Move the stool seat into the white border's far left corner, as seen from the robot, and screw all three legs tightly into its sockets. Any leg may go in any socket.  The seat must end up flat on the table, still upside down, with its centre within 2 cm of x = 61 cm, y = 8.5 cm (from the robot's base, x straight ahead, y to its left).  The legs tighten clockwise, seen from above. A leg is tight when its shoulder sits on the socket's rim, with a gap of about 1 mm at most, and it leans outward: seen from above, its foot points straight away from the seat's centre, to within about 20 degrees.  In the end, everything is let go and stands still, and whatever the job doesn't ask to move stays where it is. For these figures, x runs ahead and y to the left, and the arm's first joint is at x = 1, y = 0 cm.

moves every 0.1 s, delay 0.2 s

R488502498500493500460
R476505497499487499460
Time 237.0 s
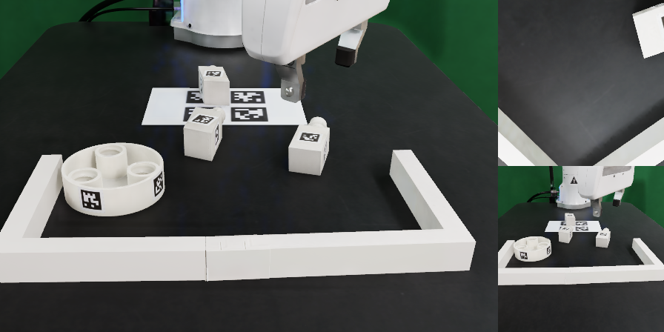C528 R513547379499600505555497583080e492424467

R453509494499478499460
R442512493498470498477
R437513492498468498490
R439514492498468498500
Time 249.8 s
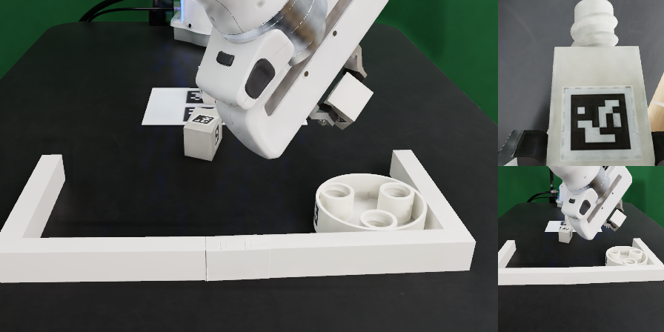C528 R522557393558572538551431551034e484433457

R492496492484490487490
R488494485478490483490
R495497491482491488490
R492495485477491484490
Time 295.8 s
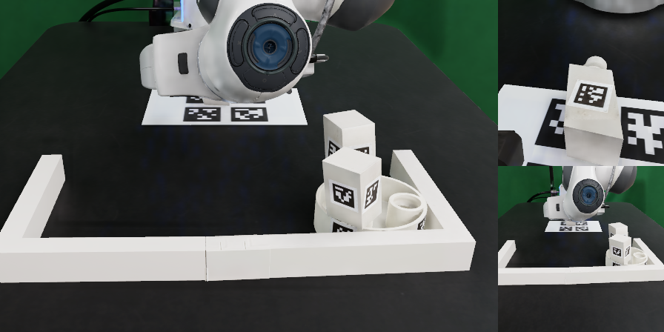C528 R488564437481538591598499520057e505443452

R496523523
R497520520
R498516516
R499509510
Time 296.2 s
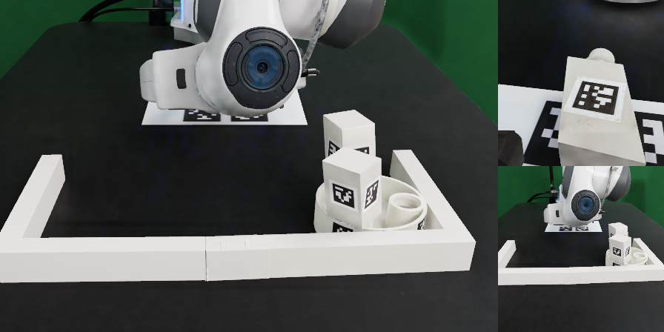C528 R486572444481538590598500521057e505445451

R499507507
R500503503500501500460
R501501501500501500460
R501500500500501500460
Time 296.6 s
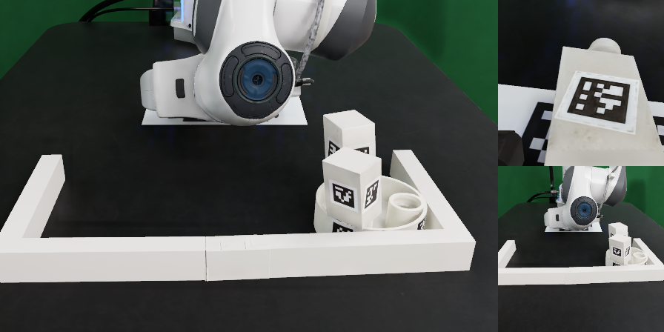C528 R485575448481538590598500521057e506446450

R501500500500500500467
R500500500500500500467
R500500500500500500467
hold
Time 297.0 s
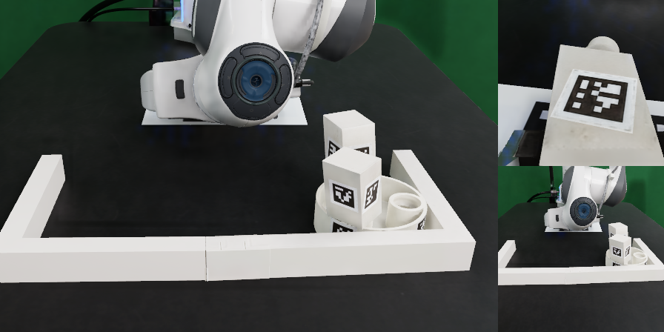C528 R485576448481538591598500520033e506446450

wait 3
R502488498499500499490
R504477495497500499490
R512465481489499496490
R519463469481497494490
R526465460476495493490
R527469460475495493490
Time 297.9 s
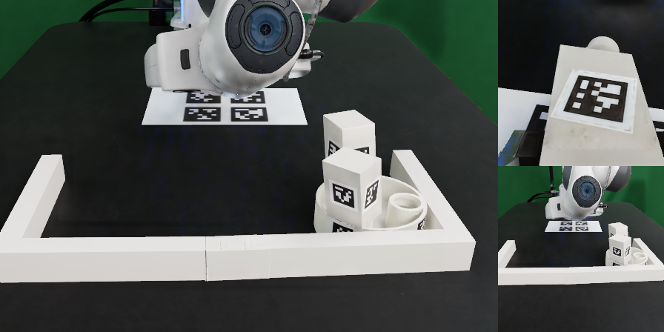C528 R488568444483545588598498520033e505439455

R528475456474494493490
R528476455473494493490
R529476454473493493490
R529476454473493494490
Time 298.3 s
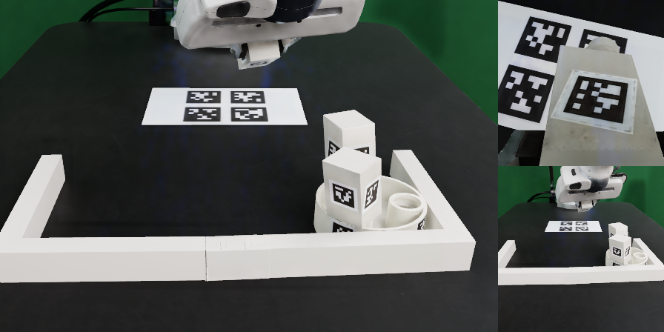C528 R502553423485579559595496530033e502423471

R529478453472493495490
R529479452471493496490
R530482452471492496490
R530484450471492497490
